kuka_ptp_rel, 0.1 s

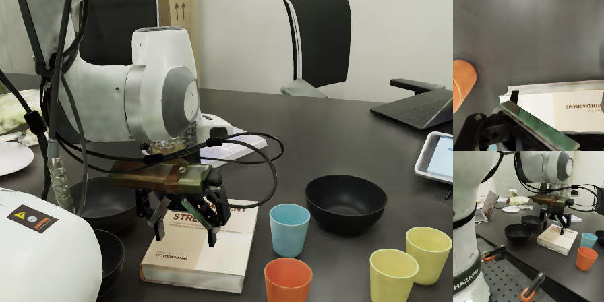R joints 5 2 -2 -153 -13 156 8, 416 19 123, 1 -8 -100, -11 99 -8, 87. Camera -198 -314 621, 83 35 -43, 39 -92 0

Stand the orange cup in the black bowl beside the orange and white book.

PTP_REL {A1 -2.38, A2 1.09, A3 -1.33, A4 1.51, A5 2.96, A6 -0.32, A7 -6.42}
GRIP(87.6)
